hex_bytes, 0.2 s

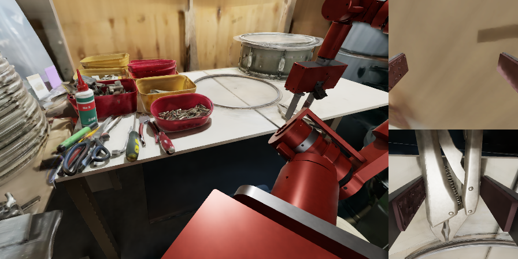R 341 302 545, -8 99 9, -93 -5 -36, 54. L -493 234 -291, 2 100 1, -59 2 -81, 94. Base. Head -54 34. Camera 329, 0 56 83, 100 0 0

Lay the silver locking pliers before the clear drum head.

7FF801818800800800DBA800800800800800800000800800800800800
